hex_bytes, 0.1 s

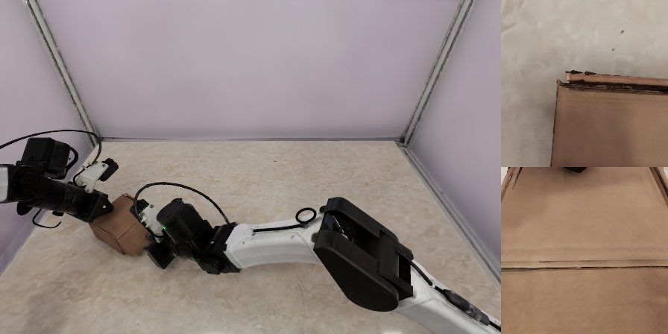R -241 548 385, -78 45 44, 49 0 87, 0. L -352 504 440, 24 83 50, 91 -1 -42, 0. Camera 580, 0 65 76, 100 0 0

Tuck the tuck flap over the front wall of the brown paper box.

7FE7FC805800800800FFF800800800800800800FFF
